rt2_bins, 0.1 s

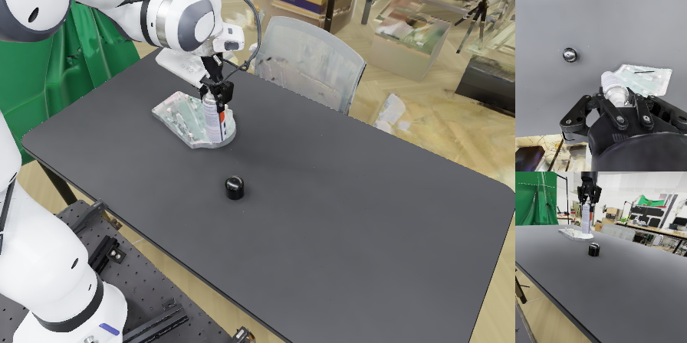R 522 152 181, 0 -1 -100, 0 100 -1, 54. Camera 27 -434 828, 48 42 -77, 66 -76 0

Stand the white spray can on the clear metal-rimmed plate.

0 132 132 126 128 128 128 214
